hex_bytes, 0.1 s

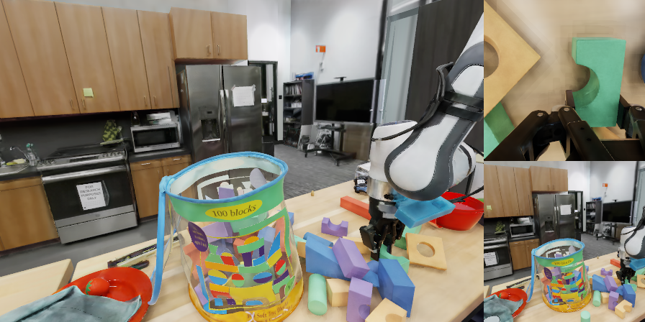R 338 414 502, 1 100 -2, -93 0 -36, 40. Camera 437, -2 27 96, 100 7 0

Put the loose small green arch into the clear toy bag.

8047FE8048027F57FFFF7
